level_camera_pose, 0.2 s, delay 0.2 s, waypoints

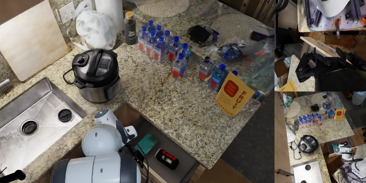R -23 1239 415, 40 85 -36, -83 50 26, 87. Camera 1422, -1 83 56, 100 1 0
R494810354540585464417550526087

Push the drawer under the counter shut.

R491814351539587470428549549087
